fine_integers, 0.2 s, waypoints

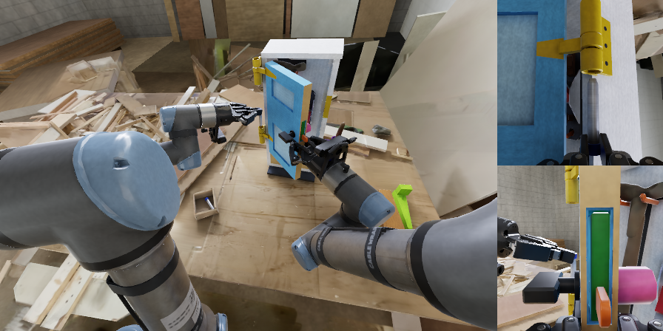R 578 -9 301, 80 60 0, 60 -80 1, 25. L 695 124 319, 57 -77 -29, 80 60 0, 14. Camera 73 6 734, 65 19 -74, 17 -98 -10
57779,-882,30121,-18466,-6267,-18566,2540,69491,12433,31938,8535,17131,-6398,1443

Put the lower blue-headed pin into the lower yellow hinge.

57778,-885,30128,-18448,-6268,-18571,3,69411,12418,30648,8518,17148,-6417,22
